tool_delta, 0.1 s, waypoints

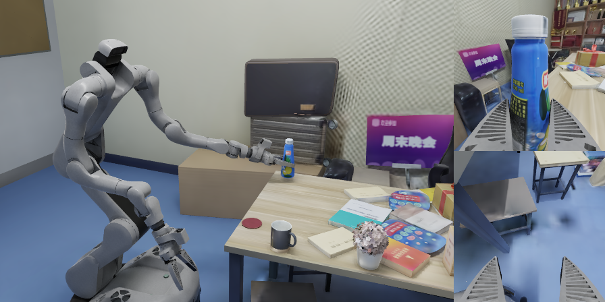R -158 1036 1339, 46 87 -19, -34 -2 -94, 119. L 351 822 2064, 94 30 18, 19 0 -98, 79. Base. Camera 930, 0 34 94, 100 0 0

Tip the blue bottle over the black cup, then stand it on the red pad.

R500500500500500500499 L513577473501499499460 B500500500
